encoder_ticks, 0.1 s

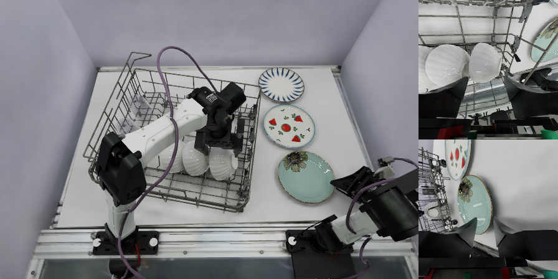R joints -67 85 35 -46 -55 -39, 176 -399 48, 72 37 -58, -20 -70 -69, 41. L joints -47 110 103 -69 1 -39, 251 3 153, 14 -19 -97, -16 -97 16, 88. Camera -111 44 856, 50 0 -87, -1 -100 0
1283,3019,2449,1526,1426,1599,41,1517,3304,3215,1260,2061,1610,88

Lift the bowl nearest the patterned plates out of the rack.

1283,3019,2449,1526,1426,1599,42,1517,3297,3175,1287,2064,1603,88
